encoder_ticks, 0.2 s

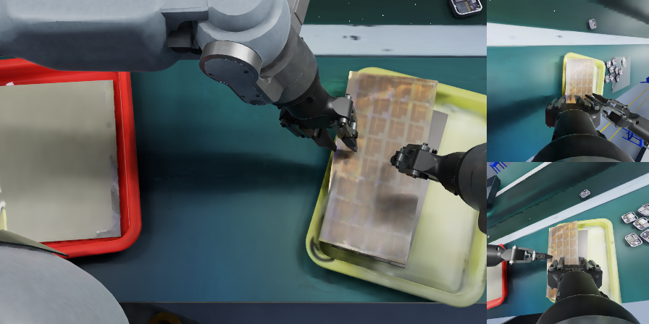R joints -127 -7 72 112 117 -36 17, 415 -310 78, 32 30 -90, 9 -96 -28, 43. L joints 1 -81 46 -89 -149 8 -68, 411 -220 76, 7 -48 -87, 11 -87 49, 28. Camera 75 -192 841, 33 11 -94, 34 -94 1
604,1967,2863,3324,3383,1642,2238,43,2057,1132,2570,1033,357,2139,1277,28

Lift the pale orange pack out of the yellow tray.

594,1932,2863,3364,3413,1670,2255,42,2074,1180,2554,968,353,2122,1263,26
